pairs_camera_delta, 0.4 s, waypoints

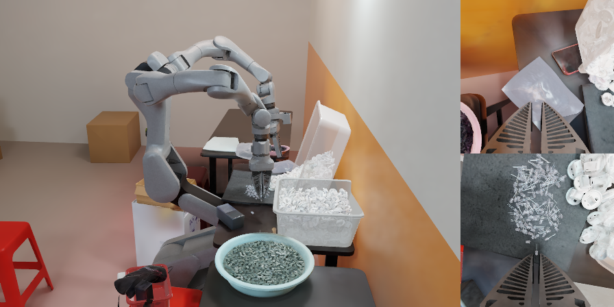R 132 175 1810, 3 97 25, 99 -5 10, 10. L 252 2 2202, 21 96 19, -29 24 -93, 18. Camera 819, 0 -94 -34

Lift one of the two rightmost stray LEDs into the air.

R: position x=+1 y=+17 z=+5 rotation rx=+0.0 ry=+0.0 rz=-0.2 grip=+1 | L: position x=+0 y=+0 z=+0 rotation rx=-0.1 ry=-0.1 rz=+0.1 grip=+1
